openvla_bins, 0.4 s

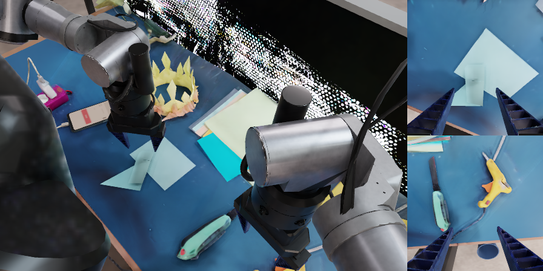R 104 195 568, 1 60 80, 64 62 -46, 74. L -156 27 804, 1 60 80, 99 12 -10, 69. Camera 720, 0 -60 -80

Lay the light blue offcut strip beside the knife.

128 128 128 128 128 128 183 128 132 136 127 128 130 172
